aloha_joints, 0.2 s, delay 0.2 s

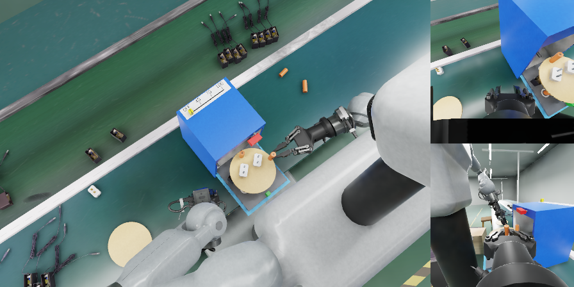R joints -108 34 28 115 30 21 -49, 198 -70 201, 16 96 -21, 98 -18 -4, 16. L joints 0 -18 89 -136 -89 15 -52, 244 171 108, 39 -18 -90, -39 -92 1, 46. Camera 89 247 1242, 22 -18 -96, -58 -81 1
[-0.007, -0.320, 1.559, -2.381, -1.554, 0.261, -0.913, 0.51, -1.886, 0.589, 0.492, 2.012, 0.529, 0.361, -0.858, 0.18]

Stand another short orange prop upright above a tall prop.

[-0.123, -0.318, 1.480, -2.251, -1.816, 0.471, -0.845, 0.53, -1.738, 0.555, 0.403, 2.143, 0.461, 0.164, -0.846, 0.00]
